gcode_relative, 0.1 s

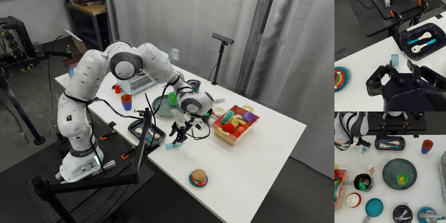R 398 -238 67, -45 32 -83, 51 86 6, 57. Camera -199 -748 977, 55 51 -66, 68 -73 0

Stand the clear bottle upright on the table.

G91 G1 X1.4 Y-1.2 Z-4.6 A0.8 B1.3 C0.0 S56.3
